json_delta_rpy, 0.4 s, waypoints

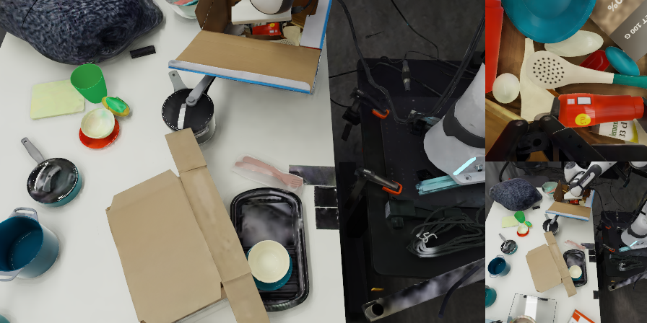R 450 -313 44, -12 -12 -99, 99 -1 -12, 74. Camera 438 498 854, 6 -46 -89, -100 -7 -3

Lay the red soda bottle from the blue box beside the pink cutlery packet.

{"arm": {"position": {"x": 10.8, "y": 84.9, "z": 131.9}, "rotation": {"roll": -7.7, "pitch": 3.1, "yaw": 6.9}, "grip": 0.63}}
